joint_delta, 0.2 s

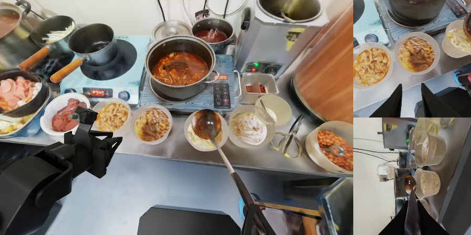R joints 15 16 42 -136 -101 -39 -52, 276 -100 182, 96 -5 -26, -27 -10 -96, 12. L joints 17 -51 -35 123 47 26 -57, 406 231 188, 66 -25 -71, -35 -94 0, 27. Camera 303 49 552, 43 7 -90, 9 -100 -4

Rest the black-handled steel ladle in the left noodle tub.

R503500499504500498499488 L500500500500500500500501
